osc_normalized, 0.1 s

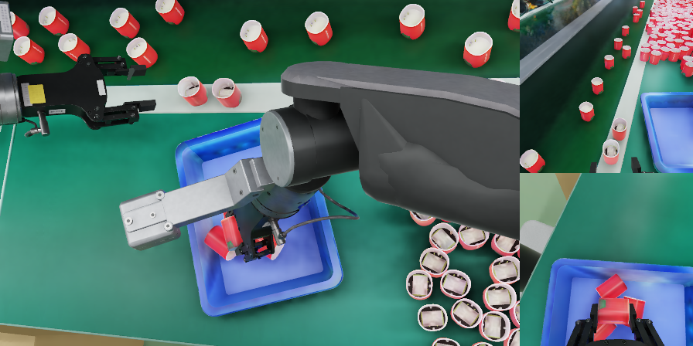R 249 12 50, -16 47 -87, 94 35 2, 35. L 414 148 85, 30 -77 -57, -93 -36 0, 44. Camera 158 -199 707, 23 27 -93, 9 -96 -26

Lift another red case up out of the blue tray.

[0.004, 0.002, 0.081, 0.002, -0.003, 0.000, 0.55, 0.000, 0.000, 0.000, 0.000, 0.000, 0.000, -0.26]
